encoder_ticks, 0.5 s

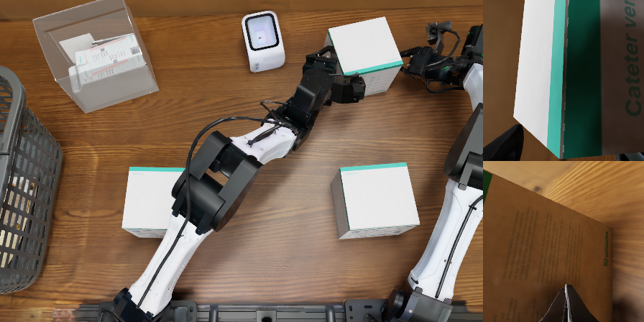R joints -21 153 122 -35 -65 0, 578 -307 60, 50 78 -38, 22 -54 -81, 0. L joints -39 145 98 30 -14 74, 550 -148 99, 87 -41 -27, -34 -10 -94, 61. Camera 30 24 915, 33 3 -94, -1 -100 -4
1806,3792,3432,1654,1310,2044,0,1602,3693,3163,2392,1888,2885,61

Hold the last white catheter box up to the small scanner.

1804,3788,3434,1652,1303,2042,0,1606,3725,3146,2399,1898,2891,62
